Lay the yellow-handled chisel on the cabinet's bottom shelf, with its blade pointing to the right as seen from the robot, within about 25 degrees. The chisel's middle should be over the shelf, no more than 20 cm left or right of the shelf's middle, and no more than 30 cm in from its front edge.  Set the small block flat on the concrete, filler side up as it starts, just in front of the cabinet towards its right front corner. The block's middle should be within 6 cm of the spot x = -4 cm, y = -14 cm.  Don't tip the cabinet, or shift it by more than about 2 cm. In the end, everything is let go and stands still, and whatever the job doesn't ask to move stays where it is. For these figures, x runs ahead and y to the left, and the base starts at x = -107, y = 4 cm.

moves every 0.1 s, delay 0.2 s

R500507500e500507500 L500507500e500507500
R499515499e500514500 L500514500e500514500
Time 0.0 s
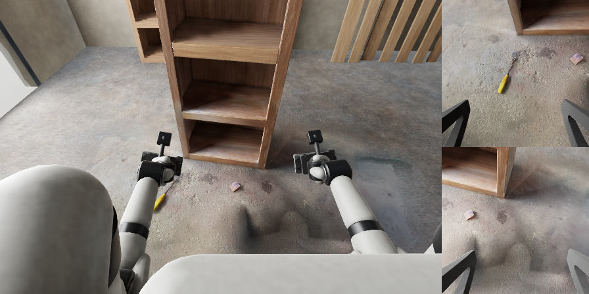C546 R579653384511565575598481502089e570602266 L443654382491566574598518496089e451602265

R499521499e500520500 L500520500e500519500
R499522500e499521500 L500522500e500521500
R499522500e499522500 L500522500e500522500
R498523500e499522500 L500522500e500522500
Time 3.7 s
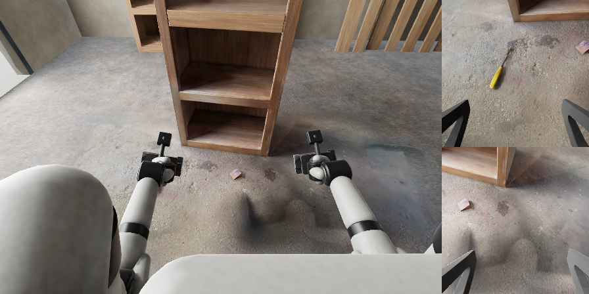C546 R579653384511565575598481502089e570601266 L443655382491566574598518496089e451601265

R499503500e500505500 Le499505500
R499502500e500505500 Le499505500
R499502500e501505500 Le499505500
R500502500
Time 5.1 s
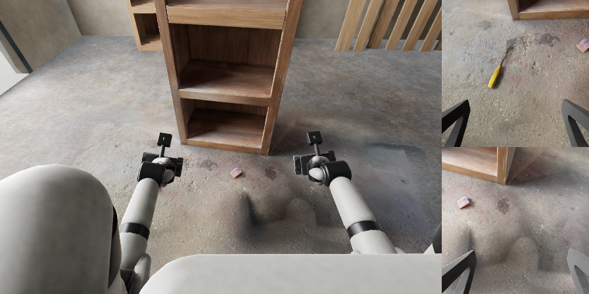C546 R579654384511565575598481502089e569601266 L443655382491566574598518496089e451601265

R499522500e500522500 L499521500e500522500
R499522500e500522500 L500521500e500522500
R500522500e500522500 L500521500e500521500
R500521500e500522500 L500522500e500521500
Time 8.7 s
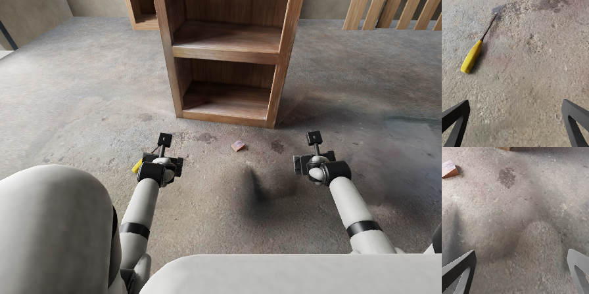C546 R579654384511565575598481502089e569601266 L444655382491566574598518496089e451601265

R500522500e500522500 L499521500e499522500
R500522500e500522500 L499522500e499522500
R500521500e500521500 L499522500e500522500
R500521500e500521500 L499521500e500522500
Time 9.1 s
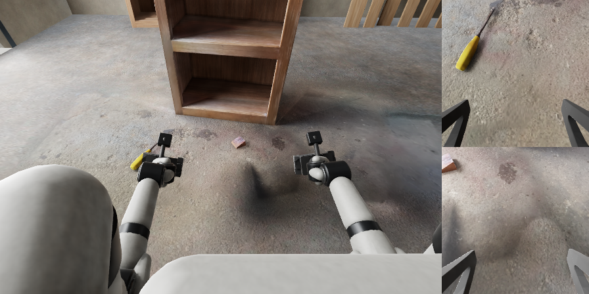C546 R579654384511565575598481502089e569601266 L444655382491566574598518496089e451601265

R500522500e500521500 L500521500e500522500
R500522500e500522500 L500521500e499522500
R500522500e500522500 L499521500e499522500
R500522500e500522500 L499522500e500522500
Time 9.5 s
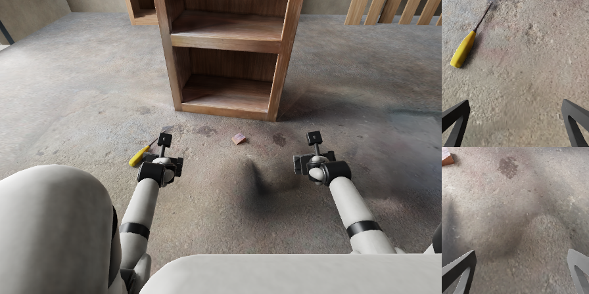C546 R579654384511565575598481502089e569601266 L444655382491566574598518496089e451601265

R500522500e500522500 L499522500e500522500
R500522500e500522500 L499521500e499522500
R500522500e500522500 L500521500e499522500
R500522500e500521500 L499522500e500522500
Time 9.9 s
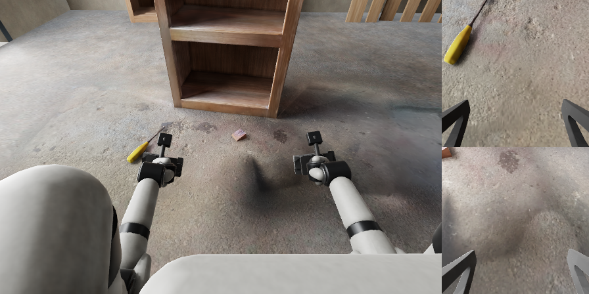C546 R579654384511565575598481502089e569601266 L444655382491566574598518496089e451601265

R500521500e500521500 L499522500e500522500
R500515500e500515500 L500515500e500515500
R500510500e500510500 L500509500e500510500
R500505500e500506500 L499505500e499506500
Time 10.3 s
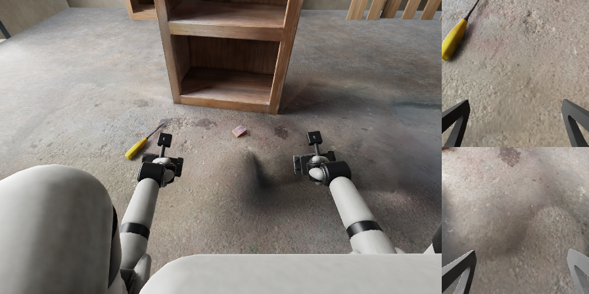C546 R579654384511565575598481502089e569600266 L444656382491567574598518496089e451601265

R500504500e500505500 L499503500e499505500
R500506500e501506500 L499504500e499506500
R501506500e501507500 L499503500e499507500
R501506500e501506500 L499504500e499506500
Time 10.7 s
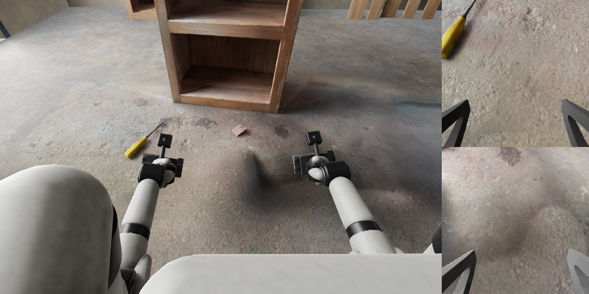C546 R578654384511565575598481502089e569601266 L444656382491566574598518496089e451601265

R500505500e501505500 L499504500e499505500
R500504500e501505500 L499504500e499505500
R500505499e501506499 L499504499e499506499
R500504500e501507499 L499503500e498507499
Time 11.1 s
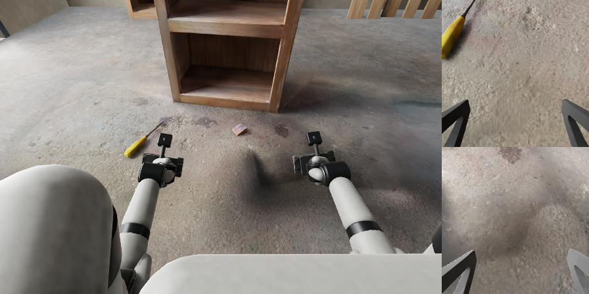C546 R579655384511565575598481502089e569601266 L444656382491567574598518496089e451602265

R500504501e500506500 L499504500e499506500
R500504500e501505500 L499504500e499505500
R500504500e501505500 L499504499e499505500
R500505500e501506500 L499504500e498506499
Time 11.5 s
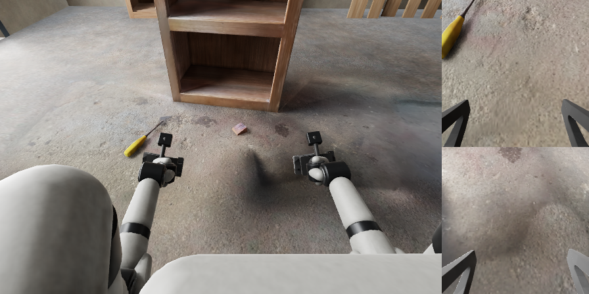C546 R579654384511565575598481502089e569601266 L444656382491566574598518496089e452602265

R500504500e501506500 L499502500e498506500
R500502500e500504500 L499502500e499504500
Re500502500 L498501500e499501500
Re500501500 L498501499e499501500
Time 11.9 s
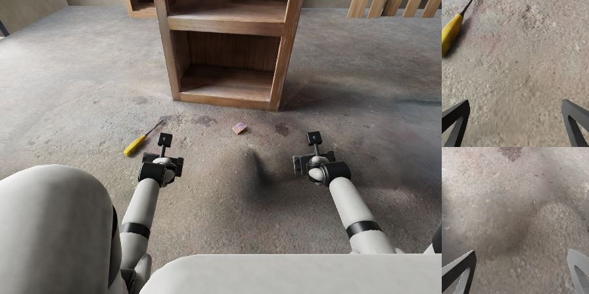C546 R579654384511565575598481502089e569601266 L444655383491566575598518496089e451601265

Re500500500 L499501499e499501500
hold
hold
hold
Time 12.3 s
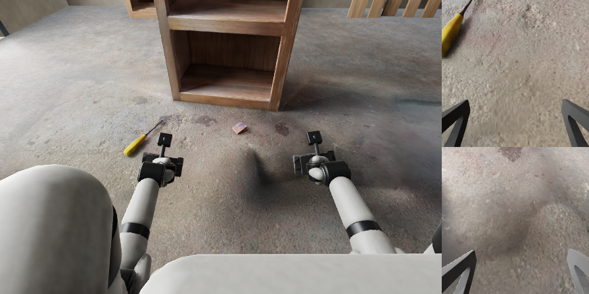C546 R579654384511565575598481502089e570601266 L444655382491566574598518496089e451601265

hold
R490504492498493497500 L495502492499500500468
R480506485496486494500 L491503485497500501468
R476510480494482493500 L487507477495501501481
R481511479493483492500 L485510473494501501500
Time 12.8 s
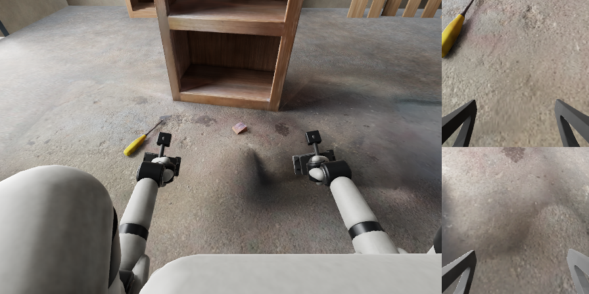C546 R574653383506566575597478512089e572600265 L442654380491567574598519495057e450602263

R484508482494483492500 L483509471494501502500
R482506485494483493500 L484509469494501501500
R484507485494483492500 L483508468493501501500
R485505487495483492500 L482509467492501502500
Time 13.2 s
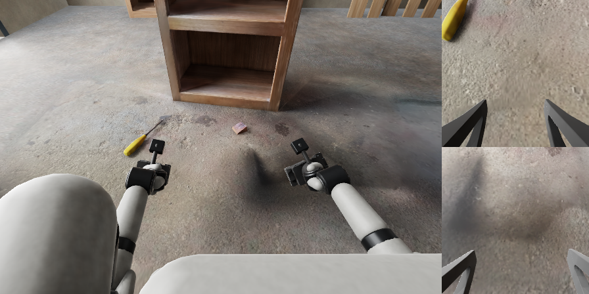C546 R566657374495573568588471537089e580598261 L437656370490572569598520493055e445602256

R486501489496483492500 L483508468492501502500
R485501489496482492500 L484508468492501501500
R485503489495482492500 L483508468492501501500
R486502490495483493500 L483508468491501502500
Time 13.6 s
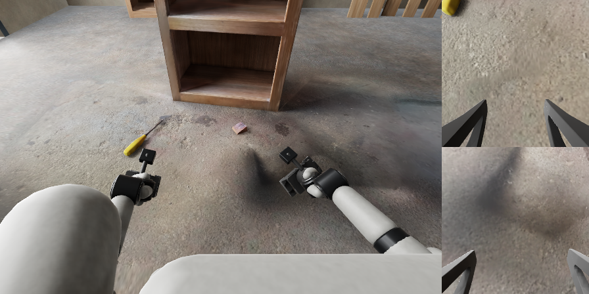C546 R558660368487579560573466560089e587593262 L430657357489579561597522489055e439601248

R486501491496483493500 L483508468491502502500
R485501491496482493500 L484507468492502502500
R484501490496482493500 L483507467491501502500
R486502491496482492500 L484509467490501502500
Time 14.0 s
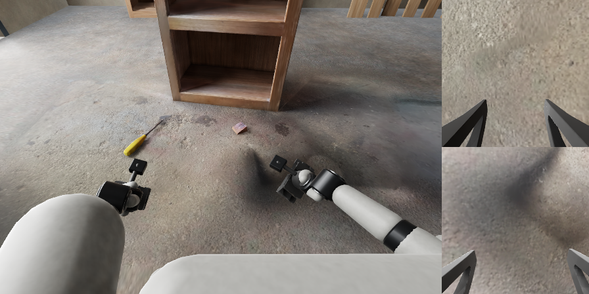C546 R552661362482585550552465578089e592587265 L423659345487585552596524485055e433599241

R487503491495483492500 L483507468491502502500
R488504490495483493500 L483506468492502502500
R488504490495482493500 L484508467491501502500
R488505489495483492500 L485509467491501501500
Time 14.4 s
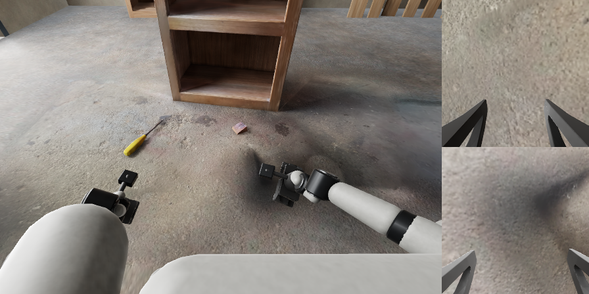C546 R545662358479590539527467590089e594581270 L416660333485590541595525480055e428595235

R487504490495483492500 L484507468491502501500
R486504490495482493500 L483506468491502502500
R484503491495482493500 L484507467491501502500
R485504490495483492500 L484507467492501502500
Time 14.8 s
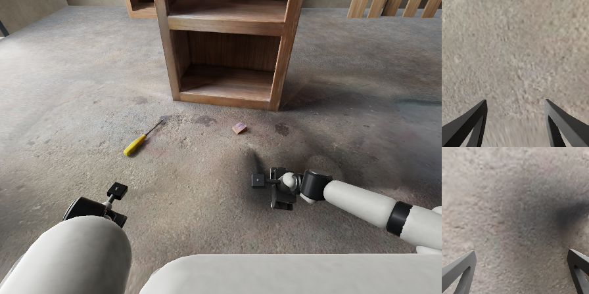C546 R539664352481595526501473596089e594577274 L409662321484594530594524475055e423591230

R483504489495483493500 L485507467492501501500
R482504488495482493500 L485507467492501501500
R483504488495482493500 L485507467492501501500
R483504489495483493500 L486507468492501501500
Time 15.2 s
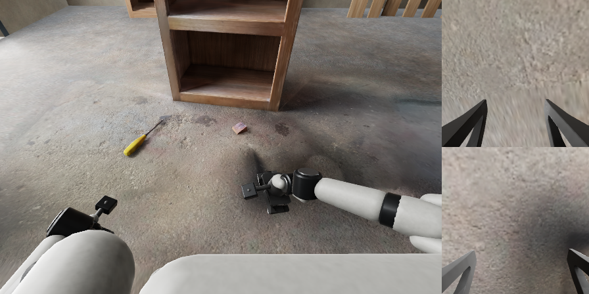C546 R533665346486598515475482595089e591574279 L402664308481596521593524472055e420586224

R490503494498490495500 L492506479495501500500
R490503494498490496500 L493505482496501500500
R489504491496488495500 L492504482496501500500
R488504491496489495500 L492504482496501501500
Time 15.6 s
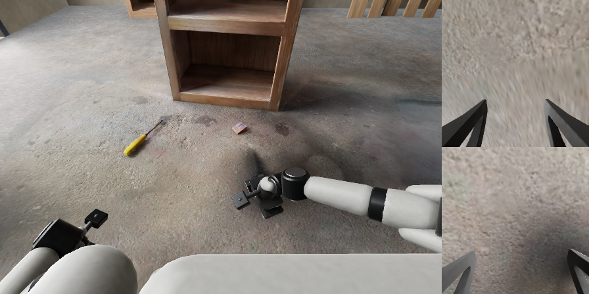C546 R527666342491599508457489590089e587573283 L398665299480597513592523469055e418583220

R491502496499493497500 L497504488
R495503496499494497500 L497503491
R496504494498494497500 L496502494
R494504494498494497500 L497503493499501500500
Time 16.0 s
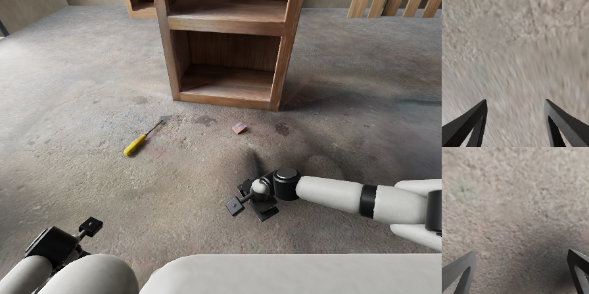C546 R523667339495600504447494585089e585573285 L395666294479597510592523468055e418581218

R494503495498494498500 L498504492
R495503496498494498500 L496502494498500500500
R497504496499495497500 L496502494
R496504496499495497500 L496502494
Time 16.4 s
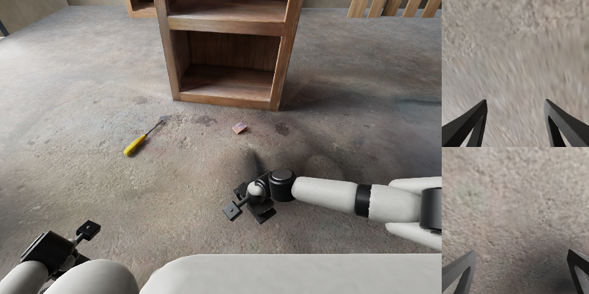C546 R520667337497600501442497581089e583573286 L395666292479597509592522467055e418581216

R497503496499496498500 L497503494
R500502499 L499503496
R502502500 L498502498
R501502500 L498502499
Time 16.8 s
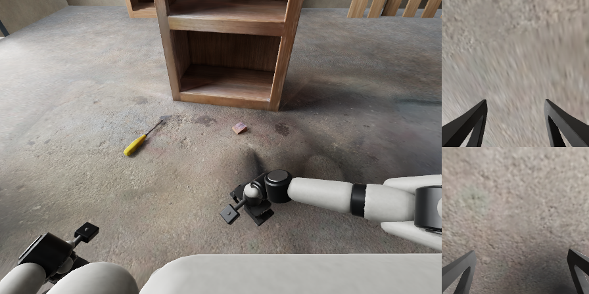C546 R519668336499600500439499579089e582573287 L394666290479598508592522467055e418580216

R501502500 L498502499
R501502499 L499502499
hold
hold
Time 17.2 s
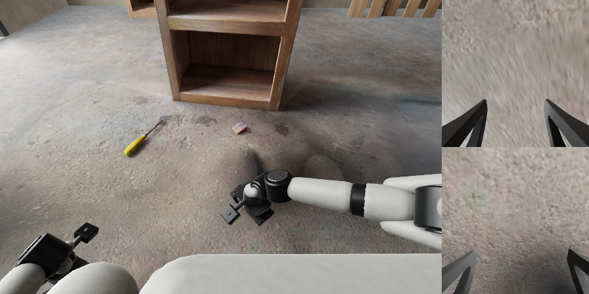C546 R519668336499600500438499578089e582573288 L394666290479598508592522467055e418580216

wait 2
B505501499
B510501498
B515501498
B518502498
B519502498
B519503498
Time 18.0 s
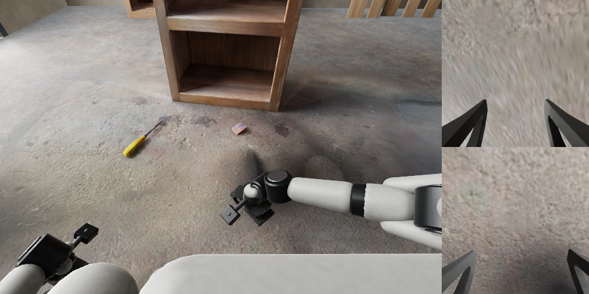C546 R519668336499600500437500578089e582573287 L394667290479598508592522467055e418580216

B519503498
B519503498
B519502498
B520502498
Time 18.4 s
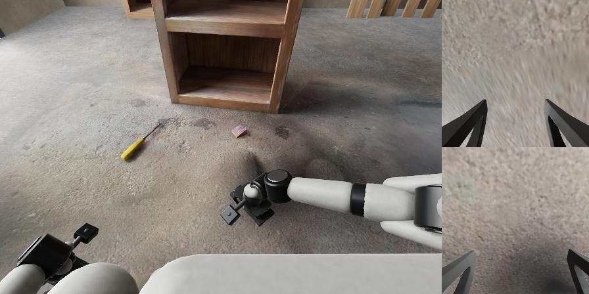C546 R519668336499600500437500578089e582573287 L394667290479598508592522467055e418580216

B520502498
B520503498
B519503498
B519503499
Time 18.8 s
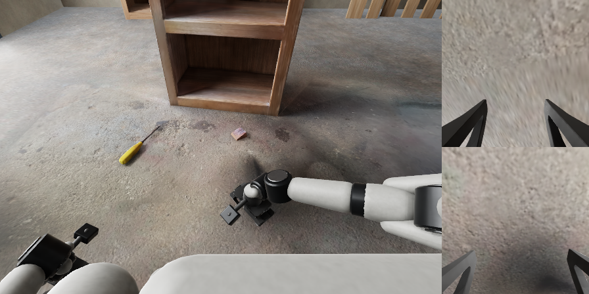C546 R519668336499600500437500578089e582573287 L394667290479598508592522467055e418580216

B519503498
B519502498
B519502498
B519502498
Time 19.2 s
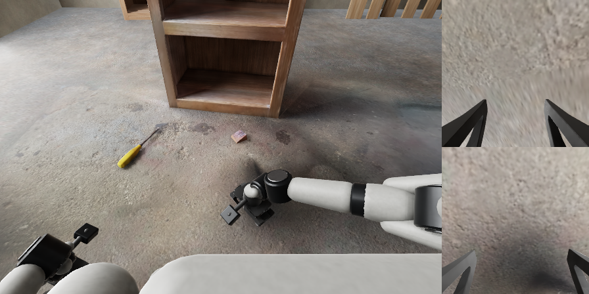C546 R519668336499600500437500578089e582573287 L394667290479598508592522467055e418580216

B519503498
B519503498
B520503498
B520503498
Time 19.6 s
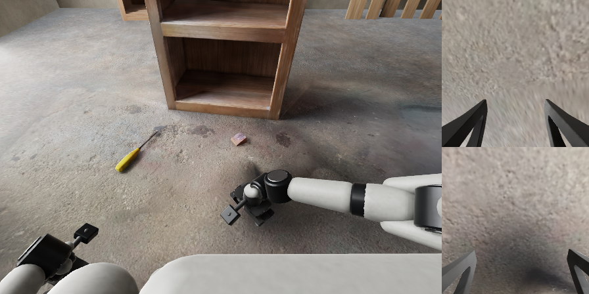C546 R519668336499600500437500578089e582573287 L394667290479598508592522467055e418580216

B520502498
B519502498
B519502498
B519503498
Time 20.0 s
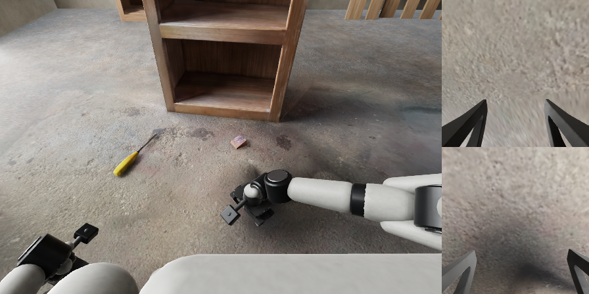C546 R519668336499600500437500578089e582573287 L394667290479598508592522467055e418580216

B519503499
B519503498
B519503498
B519502498
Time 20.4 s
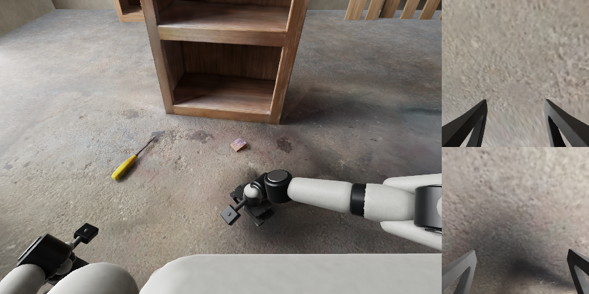C546 R519668336500600500437500578089e582573287 L394667290479598508592522467055e418580216

B519502498
B519502498
B520503498
B520503498
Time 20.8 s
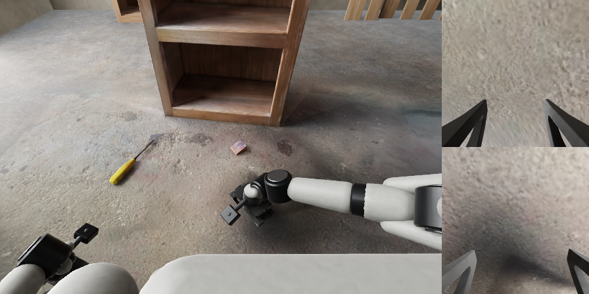C546 R519668336500600500437500578089e582573287 L394667290479598508592522467055e418580216

B520503498
B519503498
B519502498
B519502498
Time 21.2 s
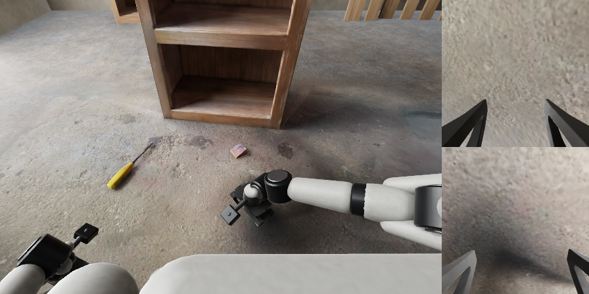C546 R519668336500600500437500578089e582573287 L394667290479598508592522467055e418580216

B519502498
B519503498
B519503498
B519503498
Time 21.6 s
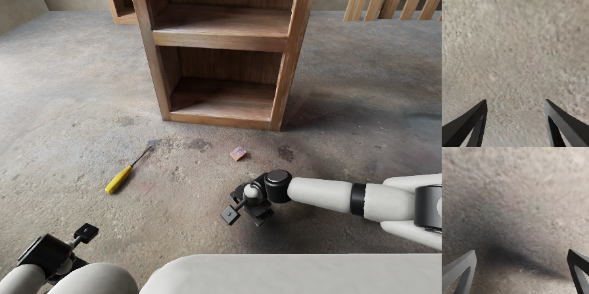C546 R519668336500600500437500578089e582573287 L394667290479598508592522467055e418580216

B519502498
B519502499
B520502498
B520503498
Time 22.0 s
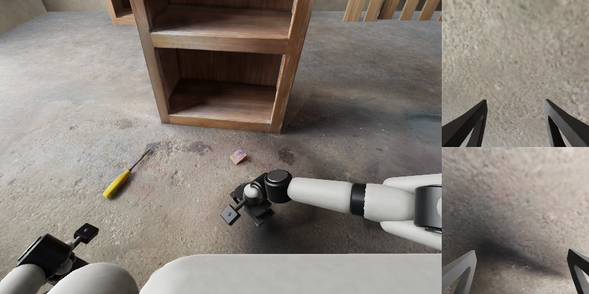C546 R519668336500600500437500578089e582573287 L394667290479598508592522467055e418580216

B520503498
B519503498
B519503498
B519502498
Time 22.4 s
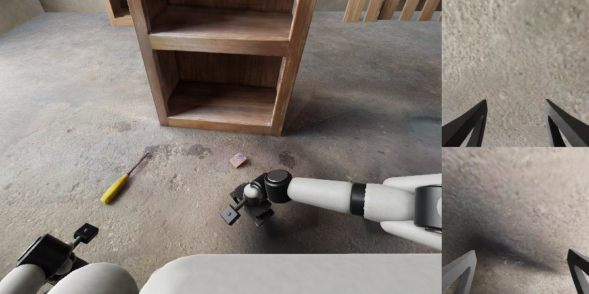C546 R519668336500600500437500578089e582573287 L394667290479598508592522467055e418580216

B519502498
B519502498
B519503498
B519503498
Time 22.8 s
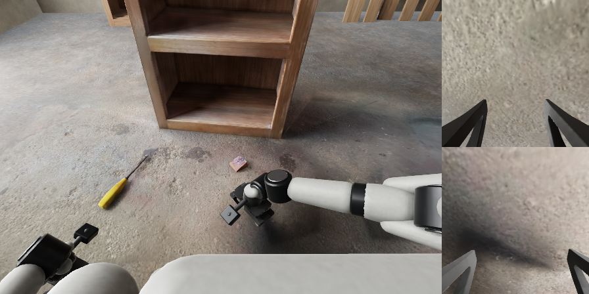C546 R519668336500600500437500578089e582573287 L394667290479598508592522467055e418580216

B519503498
B520503498
B520502498
B520502498
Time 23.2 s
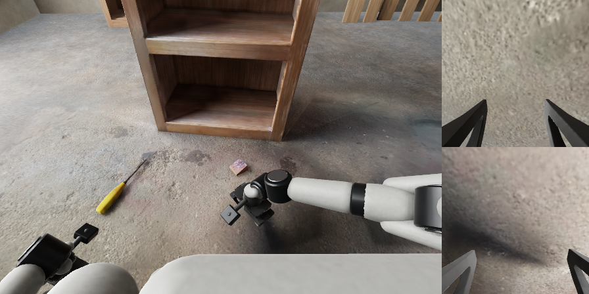C546 R519668336500600500437500578089e582573287 L394667290479598508592522467055e418580216

B519502498
B519503498
B519503498
B519503498
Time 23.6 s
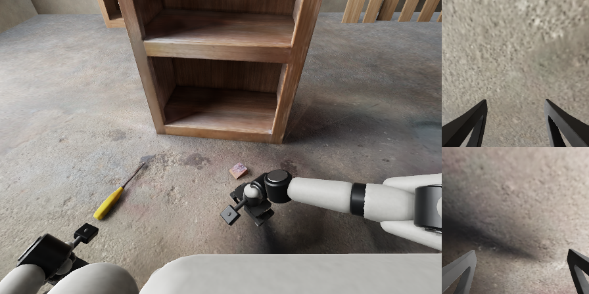C546 R519668336500600500437500578089e582573287 L394667290479598508592522467055e418580216

B519503498
B519502498
B519502498
B519502498
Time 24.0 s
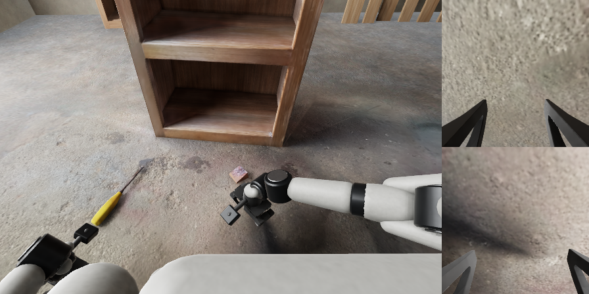C546 R519668336500600500437500578089e582573287 L394667290479598508592522467055e418580216

B519503498
B519503499
B520503498
B520503498
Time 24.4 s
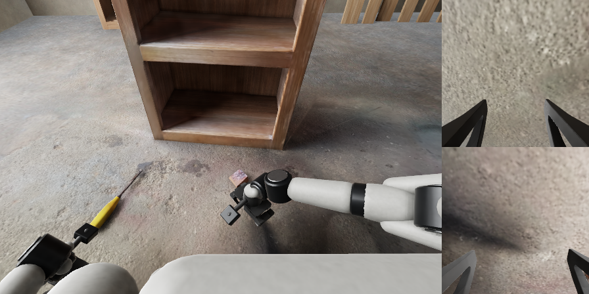C546 R519668336500600500437500578089e582573287 L394667290479598508592522467055e418580216

B520502498
B519502498
B519502498
B519502498
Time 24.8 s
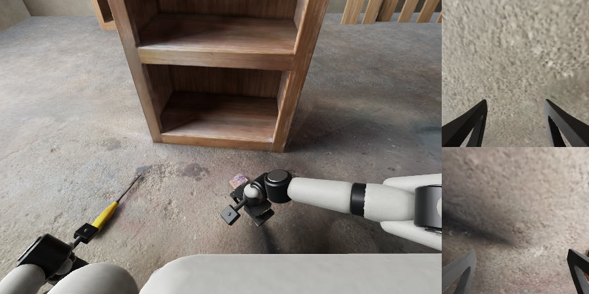C546 R519668336500600500437500578089e582573287 L394667290479598508592522467055e418580216

B519503498
B519503498
B519503498
B519503499
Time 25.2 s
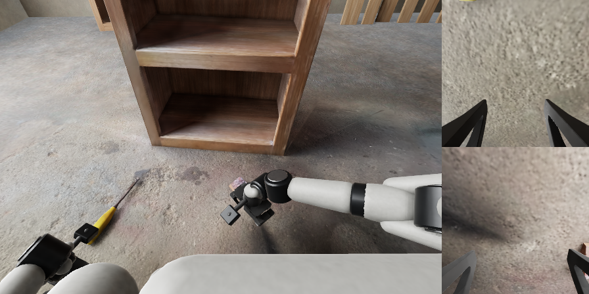C546 R519668336500600500437500578089e582573287 L394667290479598508592522467055e418580216

B519502498
B520502498
B520502498
B520502498
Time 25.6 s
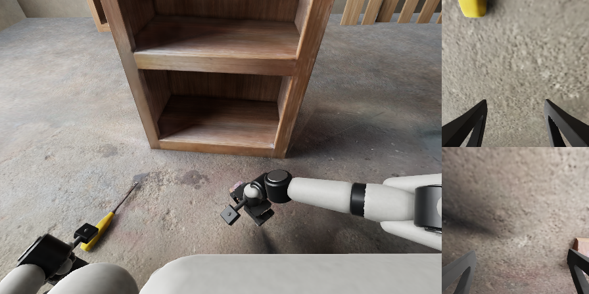C546 R519668336500600500437500578089e582573287 L394667290479598508592522467055e418580216

B519502498
B519502498
B519502498
B519503498
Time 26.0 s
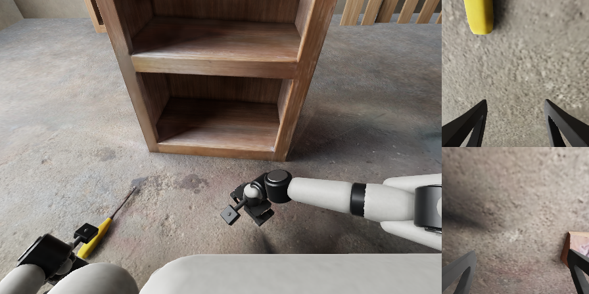C546 R519668336500600500437500578089e582573287 L394667290479598508592522467055e418580216

B519503498
B519503498
B519502498
B519502498
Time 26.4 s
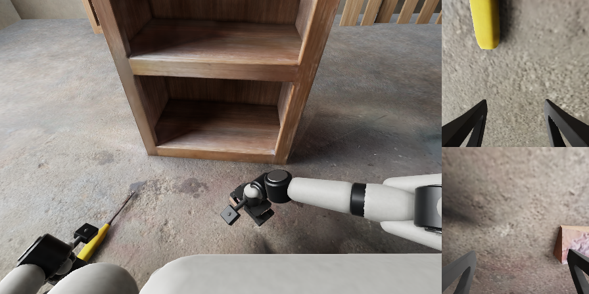C546 R519668336500600500437500578089e582573287 L394667290479598508592522467055e418580216

B519502498
B519502499
B520502498
B520502498
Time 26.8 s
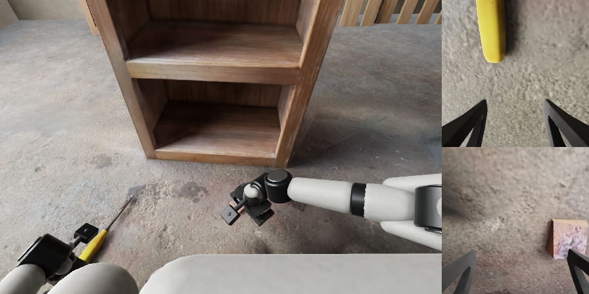C546 R519668336500600500437500578089e582573287 L394667290479598508592522467055e418580216

B520502498
B519502498
B519502498
B519502498
